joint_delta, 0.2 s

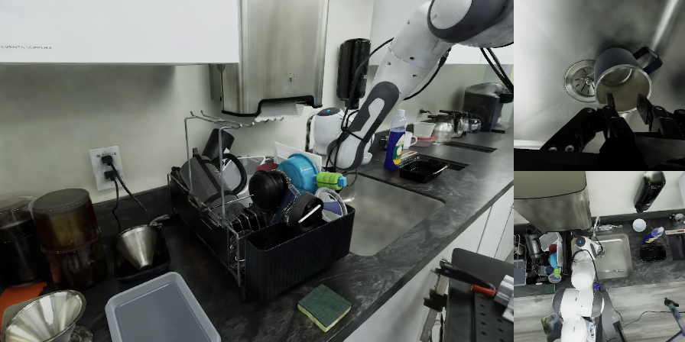R joints -32 46 3 -104 -35 157 97, 590 -329 -8, 7 -24 -97, 99 -10 10, 36. Camera 246 554 446, 55 -76 -35, -81 -59 -1

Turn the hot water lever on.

R457437540421510642505497
